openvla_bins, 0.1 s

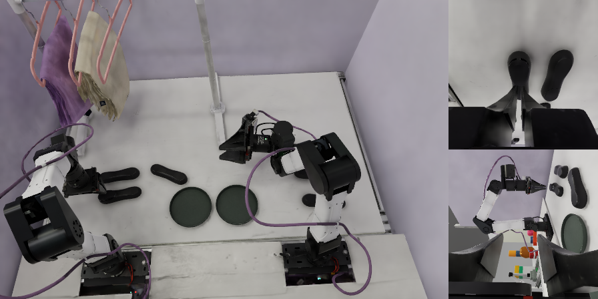R -3 4 921, -100 -7 4, 0 50 87, 55. L -404 135 968, -6 51 86, -19 -85 49, 7. Camera 967, -1 -50 -86

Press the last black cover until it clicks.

128 128 128 128 128 128 166 128 128 128 128 128 128 0
